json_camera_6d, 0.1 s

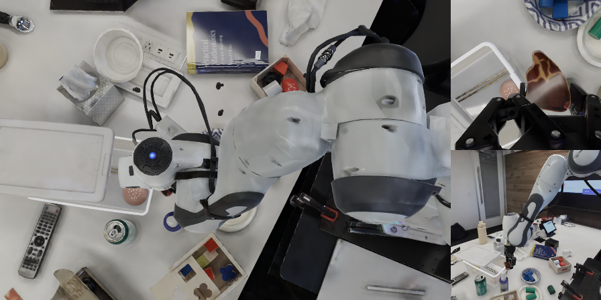R -147 76 1112, -5 19 98, 76 65 -8, 62. Camera 1264, 0 -20 -98
{"arm": {"position": [-0.147, 0.076, 1.112], "rotation": [0.649, -0.740, 0.177, 0.758, 0.647, -0.081], "gripper": 0.062}}

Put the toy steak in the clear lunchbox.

{"arm": {"position": [-0.182, 0.076, 1.120], "rotation": [0.829, -0.539, 0.149, 0.557, 0.818, -0.141], "gripper": 0.023}}
